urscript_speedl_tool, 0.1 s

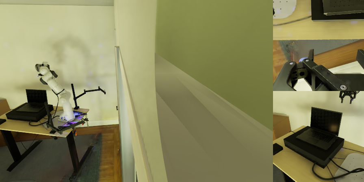R -1390 851 2150, 2 97 -23, -98 6 18, 75. Camera 1154, 0 41 91, 100 0 0

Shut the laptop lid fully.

speedl(in_tool([0.046, 0.094, 0.044, -0.04, 0.05, -0.12]), a=5)
rq_move(24)
